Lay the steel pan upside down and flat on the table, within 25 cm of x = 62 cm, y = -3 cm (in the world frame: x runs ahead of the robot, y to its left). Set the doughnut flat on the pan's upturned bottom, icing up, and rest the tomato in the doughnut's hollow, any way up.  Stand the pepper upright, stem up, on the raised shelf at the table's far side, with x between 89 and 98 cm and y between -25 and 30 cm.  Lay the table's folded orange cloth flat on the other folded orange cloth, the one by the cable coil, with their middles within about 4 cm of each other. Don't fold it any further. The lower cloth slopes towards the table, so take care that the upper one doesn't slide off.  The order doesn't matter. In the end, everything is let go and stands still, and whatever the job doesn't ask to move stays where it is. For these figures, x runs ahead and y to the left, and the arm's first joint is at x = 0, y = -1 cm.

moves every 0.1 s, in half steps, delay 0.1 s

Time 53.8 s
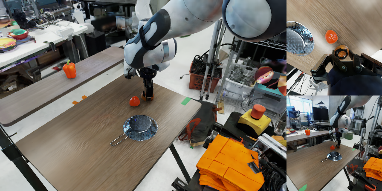C539 R505645430500600499490501600061e556516343

R501464492
R496434470
R495408446
R493414396
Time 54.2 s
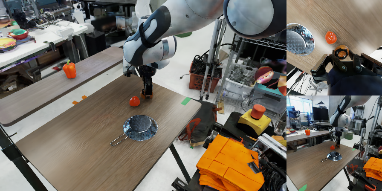C539 R503642430499600500490500600061e556514342

R495428353
R497454323499502494490
R500472310501504494490
R507484318501504494490
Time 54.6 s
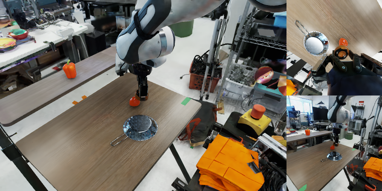C539 R497633413498600499488501599061e555502333

R511488333501504496490
R520504372502506498490
R522520408502506498490
R525528446502506498490
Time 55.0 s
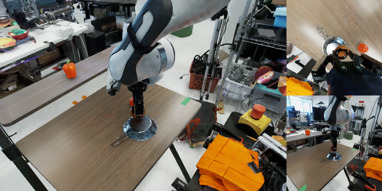C539 R495635390500600499487501599061e553493322

R521530473502506500490
R515518490502506500490
R510508497502506500490
R506504499
